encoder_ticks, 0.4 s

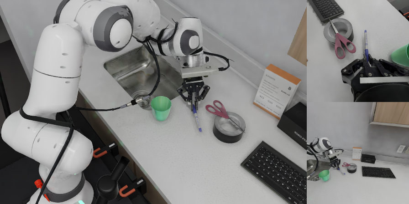R joints 27 33 -18 -106 -16 116 -40, 553 7 31, -26 -47 -84, -87 50 0, 15. Camera -50 -527 968, 40 53 -75, 79 -61 -1
2353,2424,1842,843,1867,3374,1588,15

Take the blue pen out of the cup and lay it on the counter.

2348,2439,1847,846,1870,3386,1588,32
